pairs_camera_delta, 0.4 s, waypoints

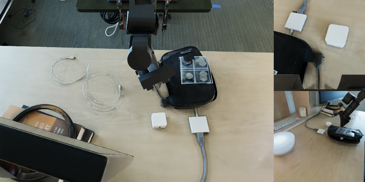R 64 -17 615, 37 77 52, -91 42 2, 20. Camera 565, 0 -46 -89

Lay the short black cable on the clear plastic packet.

position x=+4 y=+8 z=+12 rotation rx=+0.7 ry=+0.0 rz=+0.5 grip=+2
